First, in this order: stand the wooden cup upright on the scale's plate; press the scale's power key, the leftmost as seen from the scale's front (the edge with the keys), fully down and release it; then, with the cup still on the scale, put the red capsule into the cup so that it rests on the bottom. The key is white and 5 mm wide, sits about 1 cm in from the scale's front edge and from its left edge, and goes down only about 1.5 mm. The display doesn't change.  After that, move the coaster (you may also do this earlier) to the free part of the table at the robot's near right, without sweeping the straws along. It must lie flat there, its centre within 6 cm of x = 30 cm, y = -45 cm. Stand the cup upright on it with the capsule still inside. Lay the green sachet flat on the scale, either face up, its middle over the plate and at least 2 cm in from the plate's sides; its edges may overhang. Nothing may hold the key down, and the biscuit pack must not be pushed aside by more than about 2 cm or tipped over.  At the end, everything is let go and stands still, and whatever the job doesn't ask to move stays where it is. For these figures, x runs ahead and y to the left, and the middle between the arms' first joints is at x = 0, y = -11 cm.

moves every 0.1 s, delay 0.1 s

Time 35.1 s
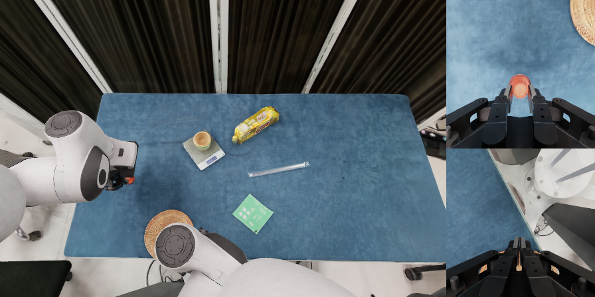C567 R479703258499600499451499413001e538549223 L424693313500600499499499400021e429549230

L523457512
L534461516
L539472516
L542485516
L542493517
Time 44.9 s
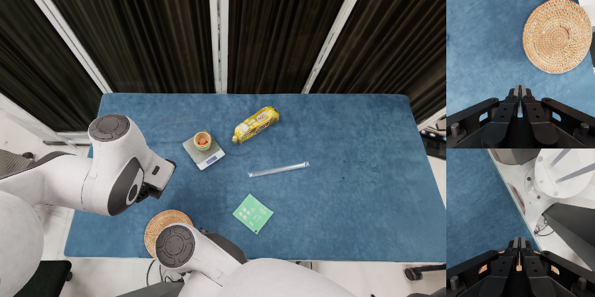C567 R479703258499600500451499413001e538549223 L445686297498600492460492409002e432546215

L470514462504508500499
L473518465504508500499
L479515475504506501499
L485517485504504501499
L490518493504503501499
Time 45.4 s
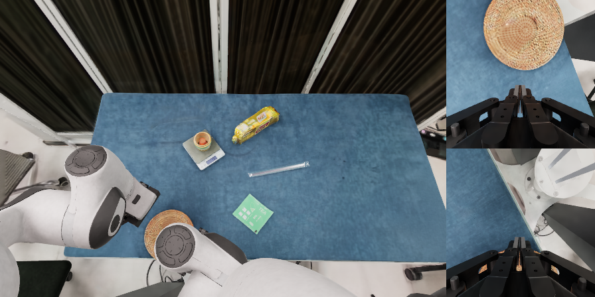C567 R479703258499600500451499413001e538549223 L437692284498600492453492412002e431546210

L492520497504502501499
L493521499503502501499
L493520500
L493518500
L494516501
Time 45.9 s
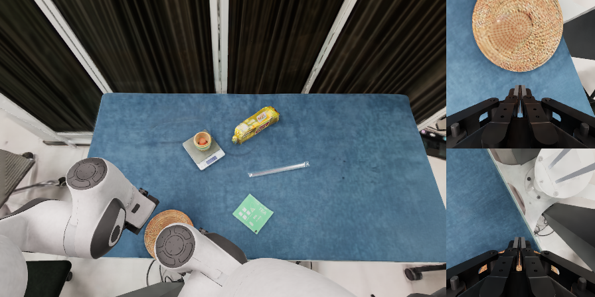C567 R479703258499600500451499413001e538549223 L437697283498600493452493413002e431546213

L494515501
L494515501
L494514501
L494511501
L495508501
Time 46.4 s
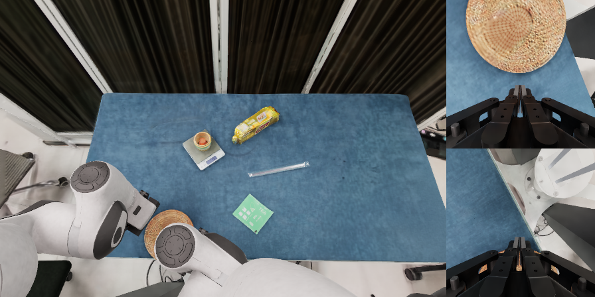C567 R479703258499600500451499413001e538549223 L436701283498600493452493413002e431547219

L496505502
L496503502
L497503501
L498502500
hold
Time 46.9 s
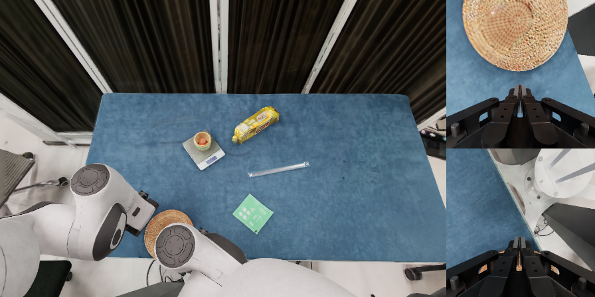C567 R479703258499600500451499413001e538549223 L435702283497600495450494413002e431547221

hold
hold
hold
R499502502 L501502501
R498505503 L502505502
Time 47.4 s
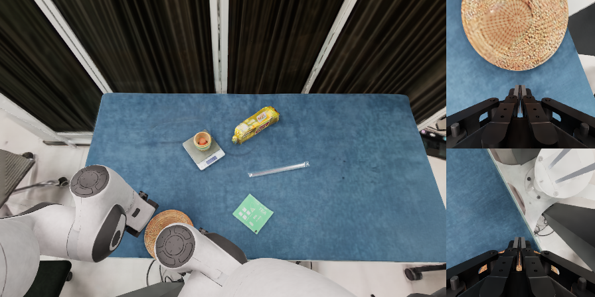C567 R479703258500600500452499413001e538549224 L435703283497600495451495413002e431547221

R497507503 L503507503
R496508502 L503507502
R494510501 L504508503
R492511501 L505508504
R491512502 L506509506
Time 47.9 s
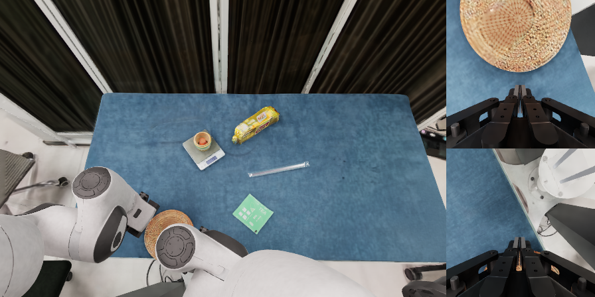C567 R480704260500600502452502412001e538550226 L435705283497600496451495413002e431548224

R491511501 L505507506
R492512500 L505508506
R493513499 L505509506
R493512499 L505508506
R494512499 L504508506
